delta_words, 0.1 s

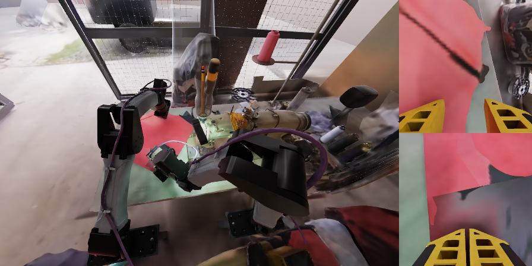R -158 546 228, -63 63 45, 58 1 81, 0. L -185 537 558, -5 87 49, 19 -47 86, 36. Camera 561, 4 80 60, 100 -5 0

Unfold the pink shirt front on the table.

R right 5 down 5 near 1 cw 1 tipright 1 open 1 L left 20 up 75 near 42 tipnear 2 ccw 1 tipleft 1 open 1
